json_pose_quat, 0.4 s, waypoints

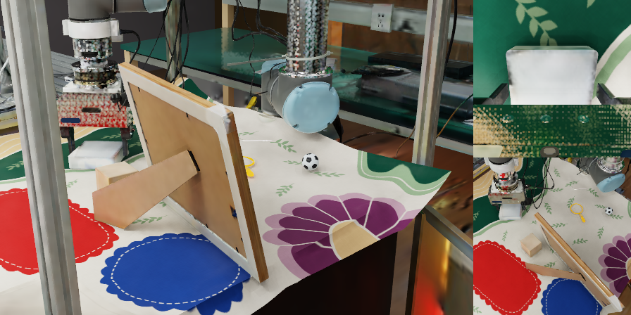R 436 -138 20, 0 0 -100, -64 77 0, 107. Camera 1105 955 477, -66 -67 -35, -71 70 0
{"arm": {"position": [0.436, -0.138, 0.020], "rotation": [0.000, 0.338, -0.941, 0.002], "gripper": 0.107}}

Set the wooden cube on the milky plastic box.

{"arm": {"position": [0.436, -0.138, 0.043], "rotation": [0.000, 0.337, -0.941, 0.003], "gripper": 0.108}}
